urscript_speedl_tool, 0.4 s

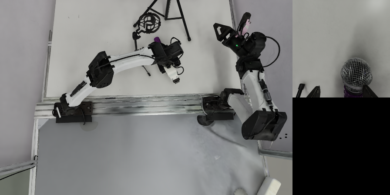R 331 734 487, -50 19 84, -66 -71 -23, 75. L 133 921 382, 36 92 15, -86 39 -32, 61. Camera 990, 0 98 22, 100 0 0

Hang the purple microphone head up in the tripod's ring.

speedl(in_tool([0.000, 0.000, 0.000, 0.00, 0.00, 0.00]), a=5) # right
rq_move(52) # right
speedl(in_tool([-0.051, 0.041, 0.059, -0.07, -0.12, -0.01]), a=5) # left
rq_move(90) # left
